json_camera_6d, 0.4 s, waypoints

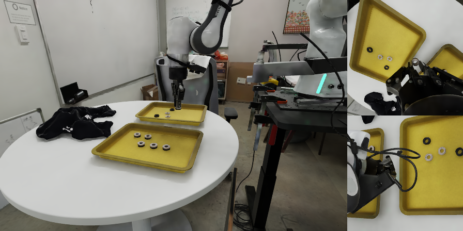R 16 -45 797, 0 94 35, 25 34 -91, 25. Camera 342, -1 -93 -36
{"arm": {"position": [0.016, -0.045, 0.797], "rotation": [0.967, -0.088, 0.238, 0.253, 0.342, -0.905], "gripper": 0.025}}

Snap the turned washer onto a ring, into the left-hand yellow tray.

{"arm": {"position": [-0.040, 0.030, 0.715], "rotation": [0.972, -0.090, 0.218, 0.235, 0.345, -0.909], "gripper": 0.000}}
